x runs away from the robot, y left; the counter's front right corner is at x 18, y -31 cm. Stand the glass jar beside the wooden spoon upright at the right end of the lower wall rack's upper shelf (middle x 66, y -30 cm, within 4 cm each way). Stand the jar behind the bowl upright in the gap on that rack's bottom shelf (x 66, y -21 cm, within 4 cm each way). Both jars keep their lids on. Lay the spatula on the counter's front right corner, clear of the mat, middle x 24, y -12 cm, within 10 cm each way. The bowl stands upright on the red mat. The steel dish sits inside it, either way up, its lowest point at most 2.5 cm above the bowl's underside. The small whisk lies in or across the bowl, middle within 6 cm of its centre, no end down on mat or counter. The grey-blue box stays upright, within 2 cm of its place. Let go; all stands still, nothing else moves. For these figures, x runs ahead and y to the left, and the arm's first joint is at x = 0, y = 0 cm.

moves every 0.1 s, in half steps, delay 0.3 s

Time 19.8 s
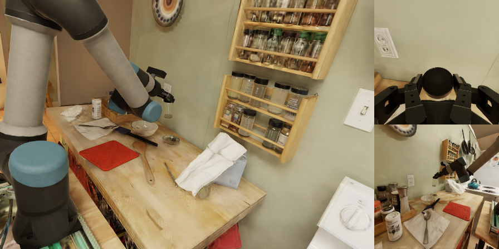C522 R491574499555547569578499438048

R567466367512510490490
R571468369512508490490
R581472377514508487490
R585474378514506487490
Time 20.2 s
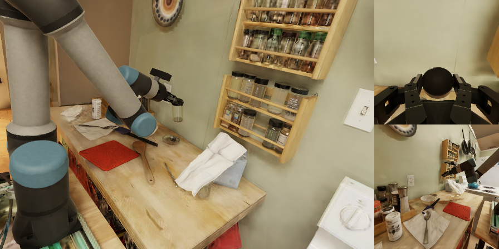C522 R502568475563538568574499432048

R591476384514504487490
R595478386512502488490
R604482394513502485490
R608486398514502487490
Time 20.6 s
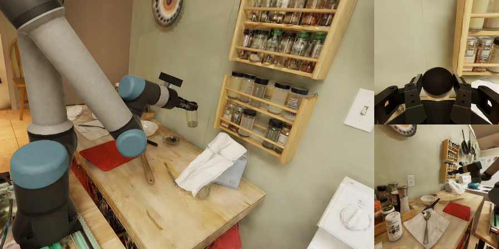C522 R517563452568528568570500429048

R612486401514500487490
R610486401512500488490
R599488414510500488490
R585490425510500490490
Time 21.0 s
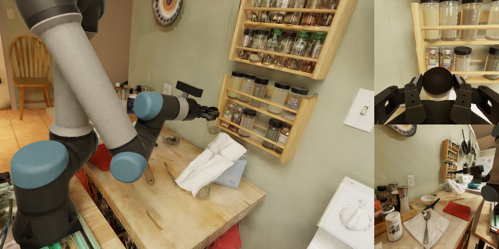C522 R536560433571517569570500428048

R560492448508500494490
R543494462506500496490
R519496483
R508498492
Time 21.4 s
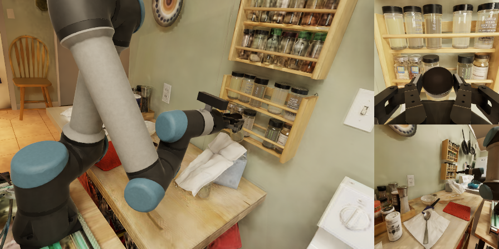C522 R553558418571508570570500428048

hold
hold
R508484508504504494490
R517470515508506488490
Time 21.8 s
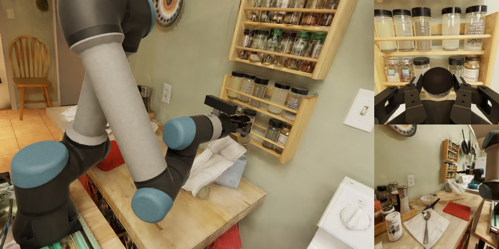C522 R557558415571506570570501428048

R527458527510508488490
R533458533510506492490
R538460539506502496490
R539464536504500496490
R535482533
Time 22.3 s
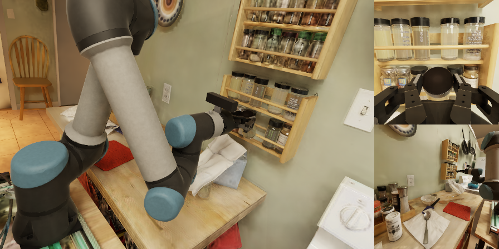C522 R560553418574499567567500426048

R533498529498500500490
R527518525496498502490
R525524523494498504490
R521528521492496504490
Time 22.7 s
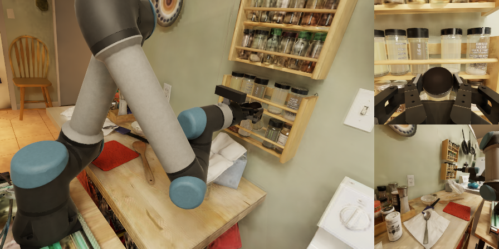C522 R566547424574496567567500426048

R521526519490496506490
R519526517492496504490
R517526515494498504490
R515526515
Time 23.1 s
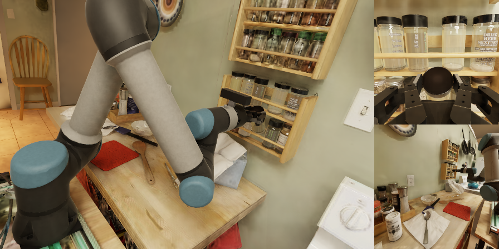C522 R571552428573500568568499427048

R515526513496498500490
R515520513494498504490
R512510512488498510490
R510500512485500517490
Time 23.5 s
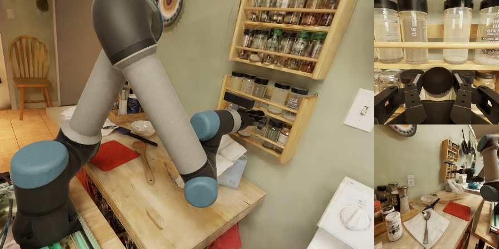C522 R574556430572504569569498428048

R508492510481500519490
R508492510481500521490
R506492510479500521490
R506494510483500517490
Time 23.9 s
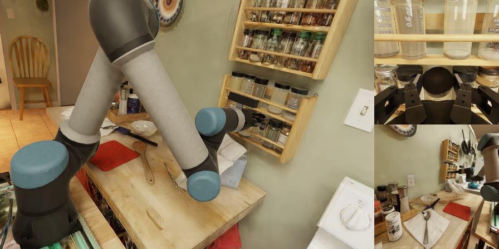C522 R576558432571515569570498428048

R506496508485500515490
R504496506492500508514
R502496504496500504508
R500496502500500500508
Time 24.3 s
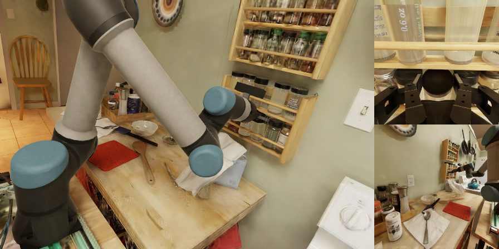C522 R577558434568531566570498429048

R500496502
R500496502
R500496500
hold
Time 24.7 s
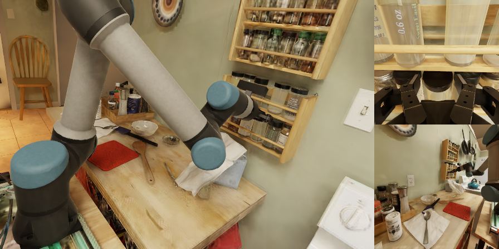C522 R578558434567535565570499429056

hold
hold
hold
R490494490
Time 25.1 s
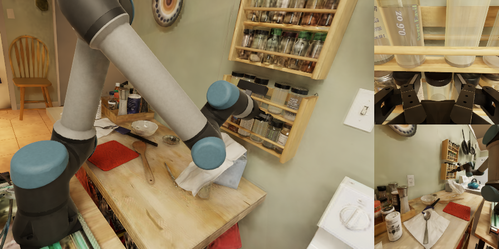C522 R578557434567535565570499429056

R479488481
R463486467
R452488462500498502500
R420496455498500508487
R394500454497500514487
R378528495495514526488
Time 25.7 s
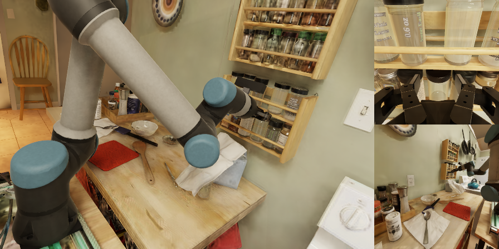C522 R574555431567535565570499429056

R379550539493526534500
R385572579492538542500
R389574583492538544500
R391576588494540544500
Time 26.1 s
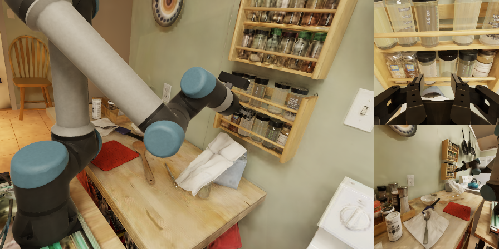C522 R556556426566543562567504426043

R391576588494538544500
R391576588492540544500
R393576588492538544500
R393576588492540544500
